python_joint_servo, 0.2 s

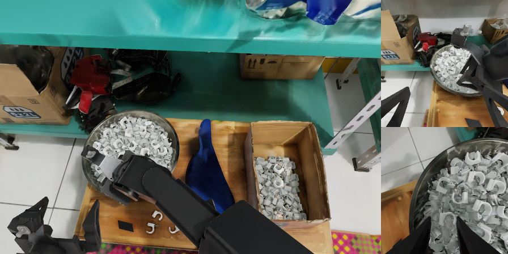R joints -59 -10 84 -38 -57 16 38, 527 190 64, 22 52 -83, 92 -39 1, 35. L joints -3 -6 2 113 5 1 -42, 437 238 165, 93 2 -38, 2 -100 -1, 99. Camera 340 -21 711, 46 6 -89, 8 -100 -3
right.servo_j([-1.038, -0.166, 1.473, -0.656, -0.995, 0.284, 0.659])
right.gripper.move(0.035)
left.servo_j([-0.048, -0.098, 0.032, 1.971, 0.087, 0.019, -0.740])
left.gripper.move(0.099)

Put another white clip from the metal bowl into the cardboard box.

right.servo_j([-1.047, -0.168, 1.468, -0.647, -0.989, 0.293, 0.636])
right.gripper.move(0.036)
